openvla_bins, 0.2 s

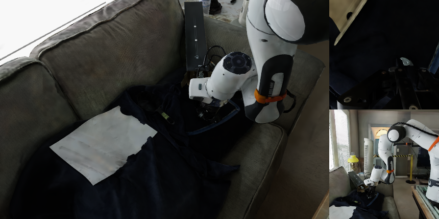R 134 23 969, -15 40 90, 63 74 -23, 14. Camera 818, 0 -67 -74

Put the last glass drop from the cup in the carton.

129 120 121 125 138 151 0
